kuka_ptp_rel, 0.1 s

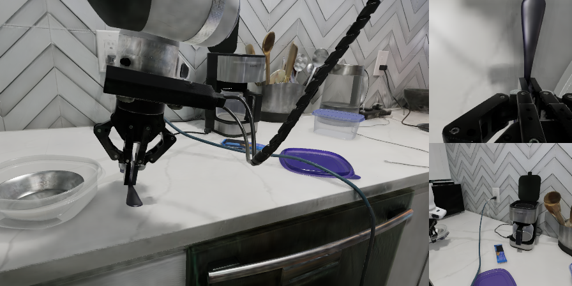R joints 21 -6 -1 -136 12 136 24, 468 201 50, 3 17 -99, 20 96 17, 7. Camera 44 316 254, 79 -52 -31, -54 -84 5

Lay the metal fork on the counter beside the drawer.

PTP_REL {A1 -0.15, A2 0.00, A3 0.16, A4 0.01, A5 0.02, A6 -0.01, A7 -0.01}
GRIP(0.0)
